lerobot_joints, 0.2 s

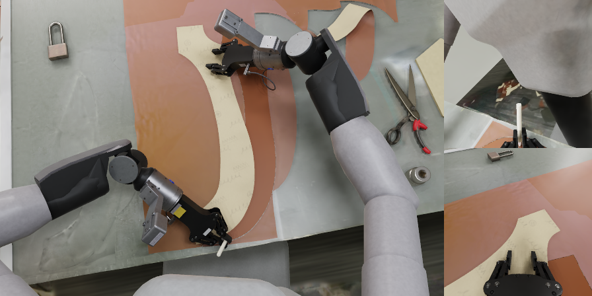R joints 56 16 -50 -52 18 25 52, 604 29 15, 28 74 -62, 94 -35 1, 35. L joints -59 53 96 -105 -26 -41 -53, 165 1 24, -56 -76 -33, -61 65 -45, 7. Camera 143 0 851, 27 1 -96, 1 -100 -1
{"right_j1.pos": 56.2, "right_j2.pos": 16.0, "right_j3.pos": -49.6, "right_j4.pos": -52.2, "right_j5.pos": 18.3, "right_j6.pos": 25.1, "right_j7.pos": 51.7, "right_grip.pos": 50, "left_j1.pos": -58.6, "left_j2.pos": 53.5, "left_j3.pos": 96.5, "left_j4.pos": -105.0, "left_j5.pos": -25.7, "left_j6.pos": -40.6, "left_j7.pos": -53.4, "left_grip.pos": 9}

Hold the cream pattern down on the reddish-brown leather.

{"right_j1.pos": 56.2, "right_j2.pos": 16.0, "right_j3.pos": -49.6, "right_j4.pos": -52.2, "right_j5.pos": 18.3, "right_j6.pos": 25.1, "right_j7.pos": 51.7, "right_grip.pos": 49, "left_j1.pos": -59.5, "left_j2.pos": 53.5, "left_j3.pos": 96.8, "left_j4.pos": -104.3, "left_j5.pos": -26.5, "left_j6.pos": -42.2, "left_j7.pos": -56.3, "left_grip.pos": 0}
